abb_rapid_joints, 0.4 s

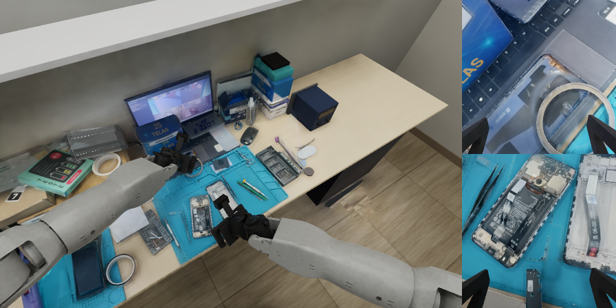R joints -24 -32 71 102 -60 -38 -26, 424 87 55, 37 48 -79, 69 -72 -12, 89. L joints 36 45 -63 -80 63 31 -20, 684 258 63, 64 -7 -77, -29 -94 -16, 89. Torso joints -205. Base. Camera 159 61 816, 59 0 -81, 0 -100 0
T_ROB_R: MoveAbsJ [-24.1,-31.8,71.0,102.5,-60.2,-38.4,-26.1], vmax, fine, tool0;
T_ROB_R: g_MoveTo 89.2;
T_ROB_L: MoveAbsJ [35.8,45.0,-62.8,-80.1,63.0,31.4,-19.9], vmax, fine, tool0;
T_ROB_L: g_MoveTo 89.3;
Set_torso [-205.0];
Set_base [0.0,0.0,0.0];

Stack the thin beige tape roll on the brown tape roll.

T_ROB_R: MoveAbsJ [-25.9,-33.2,74.5,102.7,-63.7,-38.2,-27.7], vmax, fine, tool0;
T_ROB_L: g_MoveTo 89.2;
Set_base [-0.3,0.1,0.0];
